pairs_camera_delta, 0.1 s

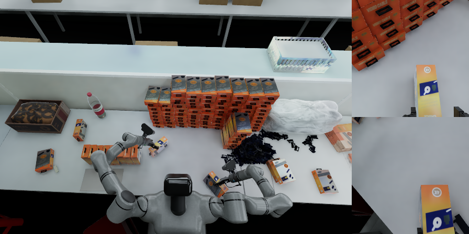R 286 454 1270, -49 46 74, 73 -25 64, 46. L -158 199 1354, 31 24 92, 69 61 -39, 65. Camera 1395, 0 -54 -84

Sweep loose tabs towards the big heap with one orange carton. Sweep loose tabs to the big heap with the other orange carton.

R: position x=+28 y=-19 z=+12 rotation rx=+0.6 ry=+2.2 rz=+2.0 grip=-16 | L: rotation rx=+0.1 ry=+0.0 rz=+0.0 grip=+1
